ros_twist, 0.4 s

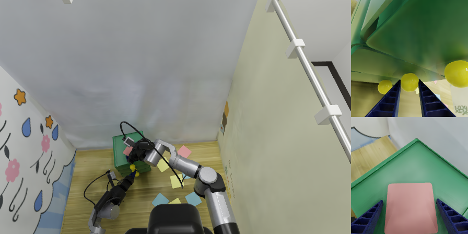R 503 214 226, 35 62 -70, 87 -50 -1, 89. L 408 212 111, 83 -34 -43, 14 -64 76, 30. Camera 67 -22 1368, 49 -2 -87, -3 -100 0

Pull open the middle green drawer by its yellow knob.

right_twist: {linear: {x: -0.001, y: 0.000, z: 0.000}, angular: {x: 0.00, y: 0.00, z: 0.00}}
right_gripper: {position: 0.090}
left_twist: {linear: {x: -0.023, y: -0.004, z: 0.000}, angular: {x: 0.00, y: 0.00, z: 0.00}}
left_gripper: {position: 0.020}
